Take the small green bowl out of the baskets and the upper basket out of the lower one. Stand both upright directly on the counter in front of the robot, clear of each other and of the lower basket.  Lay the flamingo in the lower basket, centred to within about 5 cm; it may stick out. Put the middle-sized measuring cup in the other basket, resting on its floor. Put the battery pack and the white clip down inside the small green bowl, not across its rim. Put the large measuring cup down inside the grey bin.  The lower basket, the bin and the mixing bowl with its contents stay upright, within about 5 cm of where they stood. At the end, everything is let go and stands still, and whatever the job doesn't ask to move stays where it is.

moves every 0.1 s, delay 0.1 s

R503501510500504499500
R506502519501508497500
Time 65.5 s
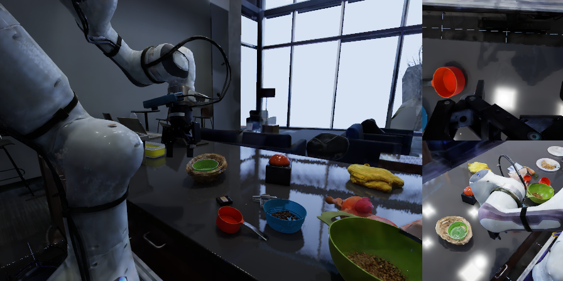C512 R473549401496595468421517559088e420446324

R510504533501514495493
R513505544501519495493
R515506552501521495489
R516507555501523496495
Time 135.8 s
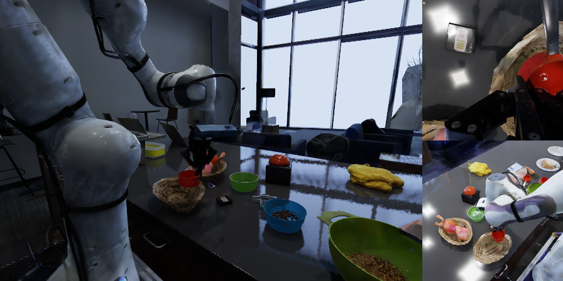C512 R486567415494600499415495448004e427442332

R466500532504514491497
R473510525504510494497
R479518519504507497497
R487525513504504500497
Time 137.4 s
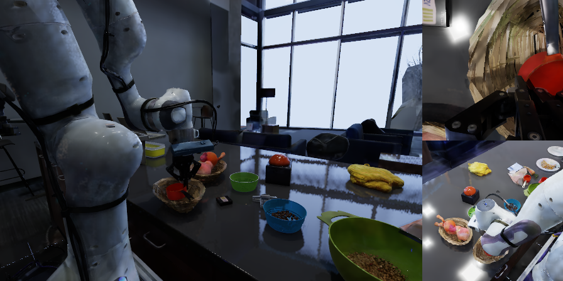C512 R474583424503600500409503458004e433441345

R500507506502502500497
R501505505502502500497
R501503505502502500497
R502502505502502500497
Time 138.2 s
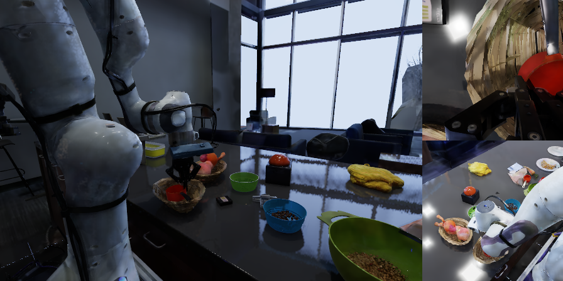C512 R474585425503600501409503459009e434441347

R500501501501501500509
hold
hold
hold
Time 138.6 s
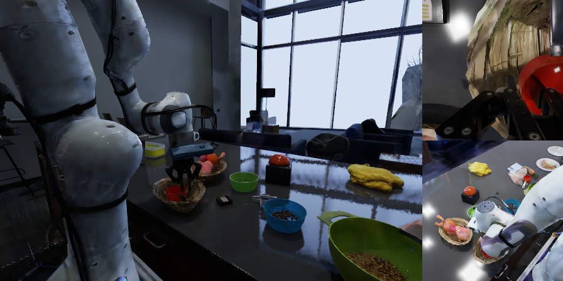C512 R474585426503600502409503460024e435441348

hold
hold
hold
hold
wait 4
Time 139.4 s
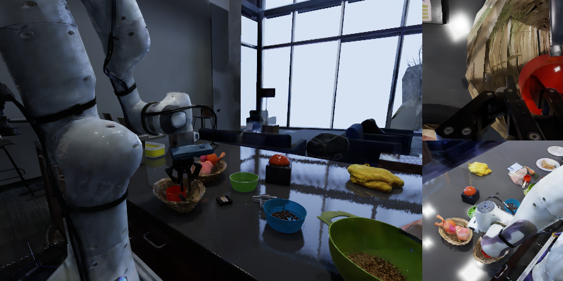C512 R474585426503600502408503460024e435441347

R499489500
R499479500
R500466499500501500500
R501455498500502500500
R505458498500510500507
R509465496501517500507
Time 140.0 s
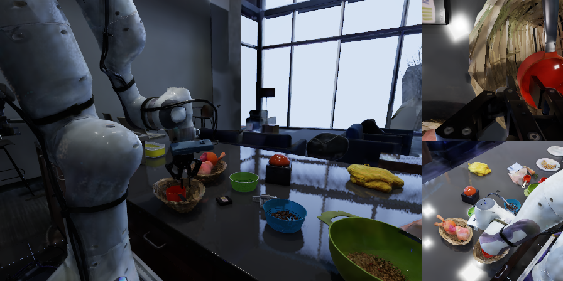C512 R474580426502600502407503463025e432441344

R513476494500523501513
R518484492500526501507
R523489492499528502512
R526490493499528502506
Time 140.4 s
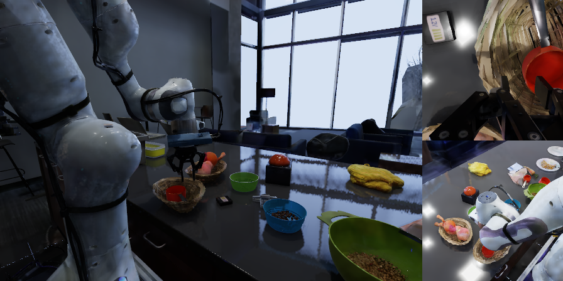C512 R478575425503600503401504484038e428442339

R527491494499528502512
R526492495499528502506
R524494496499528503512
R522496497499528503506
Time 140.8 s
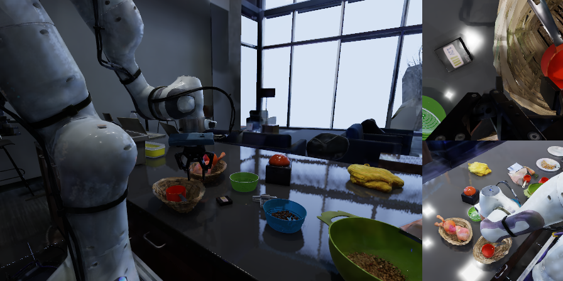C512 R486573422504600503401503513050e427442340

R521497498498528503511
R521499499498527504506
R521501500498527504512
R522502500498527504507
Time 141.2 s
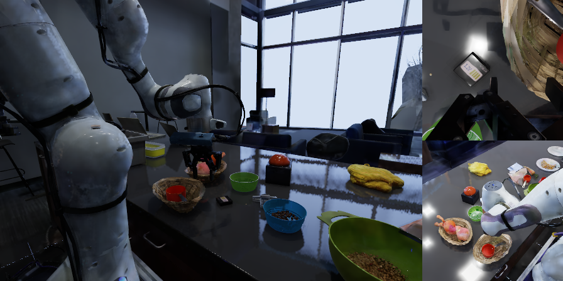C512 R492573420504600503409502541061e427442342

R522503500498528504511
R522504501498528504505
R522504501498527504500
R523505501498527503500
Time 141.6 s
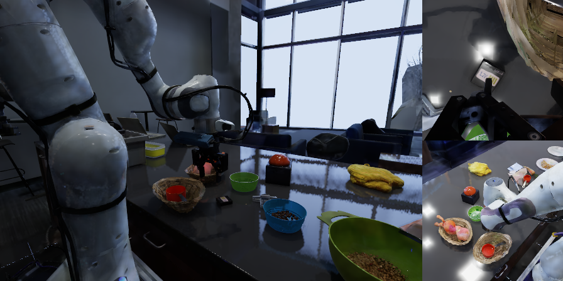C512 R498573419503600502425500566072e430441346

R522505501498526503500
R521505501498523502500
R519505501498519502500
R518504502498516501500
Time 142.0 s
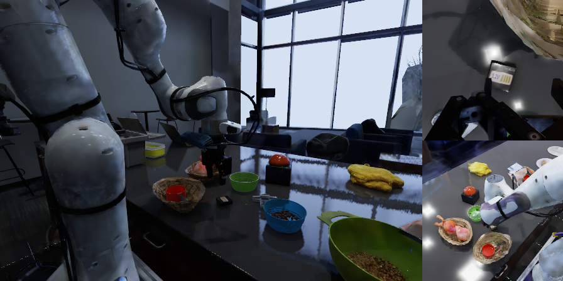C512 R503575418501600502445499583072e434441349

R517504502498514501500
R517504502498513500500
R515504502498509500500
R514503502498508500500
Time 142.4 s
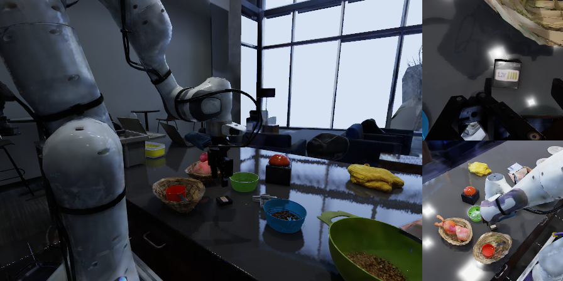C512 R505576418500600502459498591072e436441351

R514503501497507500500
R512502502497505500500
R511502502497502500500
R510501502
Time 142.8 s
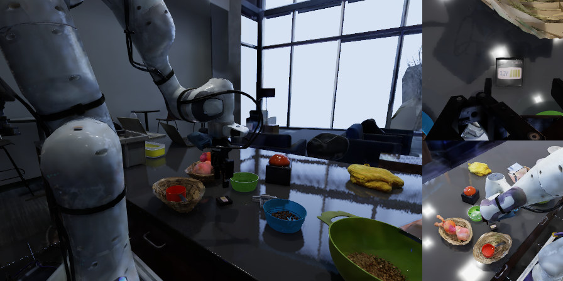C512 R507576418499600502466498594072e438441351

R509501501
R509501501
R509501501
R507501501
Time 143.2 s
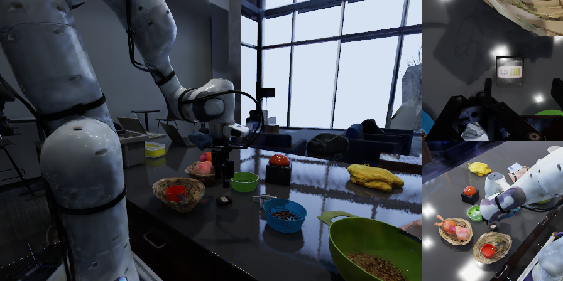C512 R507576418500600502466498594072e438441352

R504501501
hold
hold
R499498498
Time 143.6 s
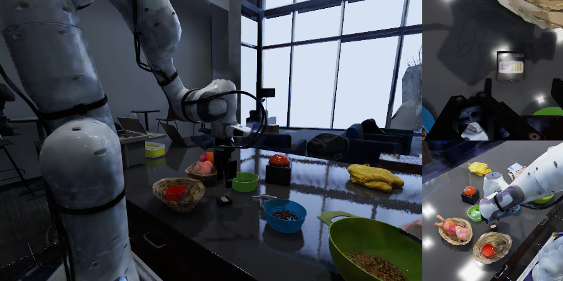C512 R509577419500600500466500594072e441441353

R499498498
R499498498
R499498498
R499498498
